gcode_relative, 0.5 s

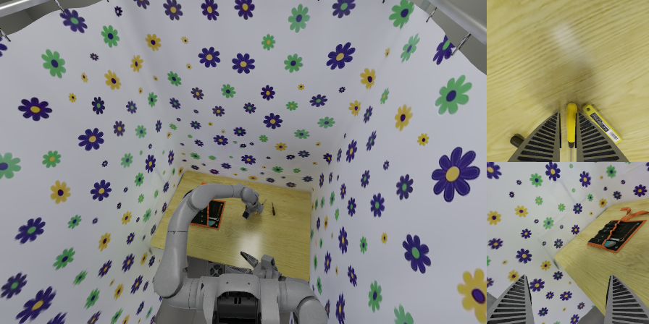R 169 31 185, 40 87 -30, 65 -50 -57, 119. L 510 -94 29, 22 -16 -96, 60 80 0, 23. Camera -62 -25 1293, 62 2 -79, 3 -100 -1

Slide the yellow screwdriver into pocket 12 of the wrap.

T2 G91 G1 X0.5 Y0.3 Z-8.7 A0.0 B0.0 C0.0 S24.0
